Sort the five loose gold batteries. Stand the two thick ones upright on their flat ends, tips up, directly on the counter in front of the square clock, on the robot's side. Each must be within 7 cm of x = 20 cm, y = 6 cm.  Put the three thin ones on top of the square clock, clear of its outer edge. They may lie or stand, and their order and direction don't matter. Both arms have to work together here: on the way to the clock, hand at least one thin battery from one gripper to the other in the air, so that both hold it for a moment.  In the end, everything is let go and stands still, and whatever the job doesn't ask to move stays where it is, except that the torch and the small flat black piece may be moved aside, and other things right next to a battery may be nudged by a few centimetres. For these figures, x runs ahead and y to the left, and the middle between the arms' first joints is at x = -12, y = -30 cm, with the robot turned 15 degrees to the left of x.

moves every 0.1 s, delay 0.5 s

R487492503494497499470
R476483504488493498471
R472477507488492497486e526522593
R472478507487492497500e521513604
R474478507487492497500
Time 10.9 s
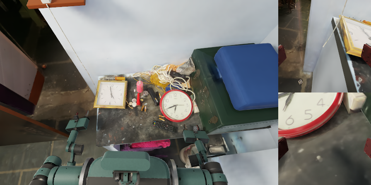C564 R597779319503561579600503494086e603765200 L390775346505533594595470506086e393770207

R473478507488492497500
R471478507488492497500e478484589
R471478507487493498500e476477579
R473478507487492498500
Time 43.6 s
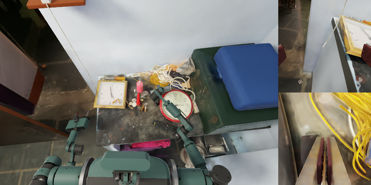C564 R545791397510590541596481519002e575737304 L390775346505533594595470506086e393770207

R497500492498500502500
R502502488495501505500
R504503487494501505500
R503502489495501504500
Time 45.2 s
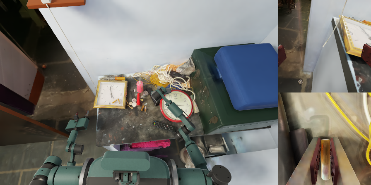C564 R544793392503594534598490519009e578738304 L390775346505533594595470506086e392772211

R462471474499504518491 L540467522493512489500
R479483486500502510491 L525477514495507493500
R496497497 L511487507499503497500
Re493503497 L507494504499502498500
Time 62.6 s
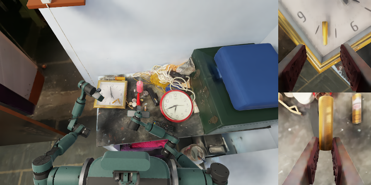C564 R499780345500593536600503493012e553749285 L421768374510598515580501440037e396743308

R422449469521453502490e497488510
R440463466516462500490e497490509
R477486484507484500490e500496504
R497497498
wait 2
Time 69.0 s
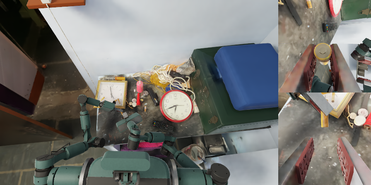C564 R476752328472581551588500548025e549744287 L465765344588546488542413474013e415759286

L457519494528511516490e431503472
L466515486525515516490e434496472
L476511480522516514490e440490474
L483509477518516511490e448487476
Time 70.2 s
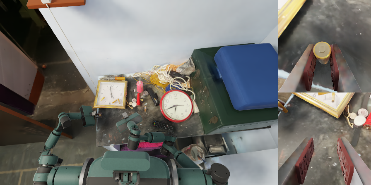C564 R476752328472581551588500548025e549744287 L425783340567571523532500405013e350762263

L500501500
L500503500
L500503500
L500503500
L500504500
L500503500
L500503500
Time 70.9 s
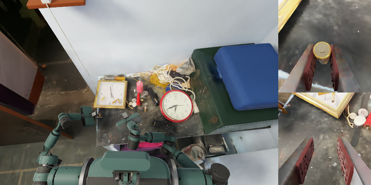C564 R476752328472581551588500548025e549744287 L425784340567571522531500405013e348761262

L500503500
L500503500
L500503500
L500504500
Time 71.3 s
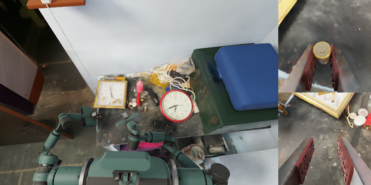C564 R476752328472581551588500548025e549744287 L425785340566571522532500405013e349762261

L500503500
L500503500
L501504500
L501503500
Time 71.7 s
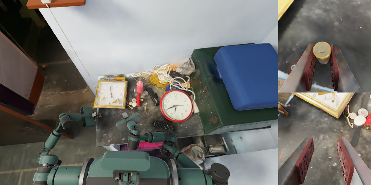C564 R476752328472581551588500548025e549744287 L425786340566571522532500405013e349762261

L500503500
L500503500
L500503500
L500503500
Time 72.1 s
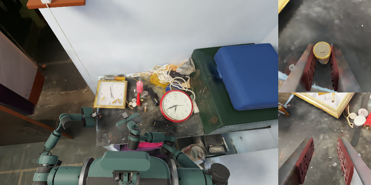C564 R476752328472581551588500548025e549744287 L425788340566571522532500405013e349762260

L500500500
hold
L500500500
L500499500
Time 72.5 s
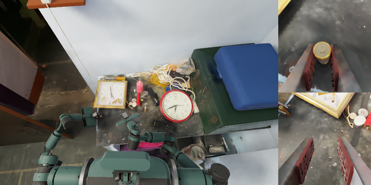C564 R476752328472581551588500548025e549744287 L426788340567570523532501405013e349762260

hold
hold
hold
L500500500500500500518
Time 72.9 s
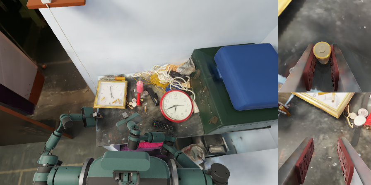C564 R476752328472581551588500548025e549744287 L426788340567570523532501405013e349763260

L500500500500500500518
L500500500500500500510
hold
hold
hold
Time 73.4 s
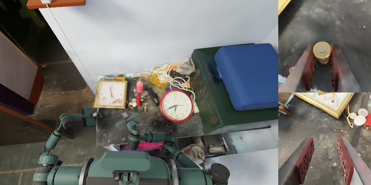C564 R476752328472581551588500548025e549744287 L426788340567571523531501405021e349763260

hold
hold
L487486495
L474472490
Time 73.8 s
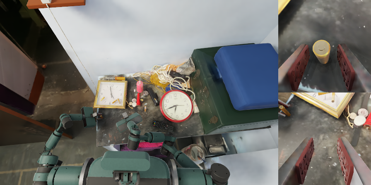C564 R476752328472581551588500548025e549744287 L426788340567571523531501405031e348761260

L478471493500500500506
L487474496500500500506
L494485498
L498497500
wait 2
R507508507500505501500e506505499
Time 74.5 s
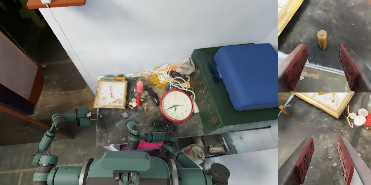C564 R476752328472581551588500548025e549744287 L417777337567571522531500405036e343758259

R526526525502516502500e520518496
R548547540505526502500e536530490
R564559542508529502500e547536484
R570560533509527501500e550535479
R562551520509521499500e543527478
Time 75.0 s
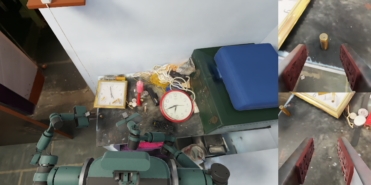C564 R477753329473581552589501546025e552747286 L417776337567571523532501405036e342757260

R539532509506511499500e527516484
R515512503502503499500e511506494
R503502500
hold
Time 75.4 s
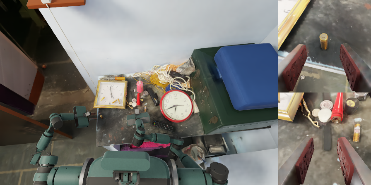C564 R503776345496574567600501505025e566757281 L417776337567571523532501405036e342757260

hold
hold
R499504504
R499508509
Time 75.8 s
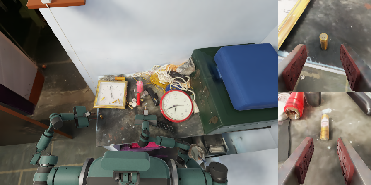C564 R513784347503571571600499496025e575763276 L417776337567571523532501405036e342757260

R500509510
R500510510
R500510510
R500507507
R501507508
R501508510
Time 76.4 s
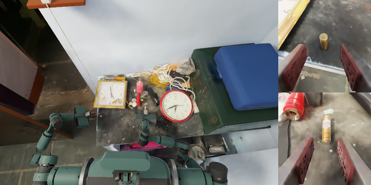C564 R513786350503570571600499496025e575763276 L417776337567571523532501405036e342757260

R501508511
R500506508
R500504503
R500504500
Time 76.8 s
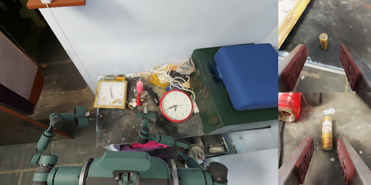C564 R513790354503570571600499496025e576763277 L417776337567571523532501405036e342757260

R500502500500500500474
R500500500500500500474
R500500500500500500488
R500500500500500500488
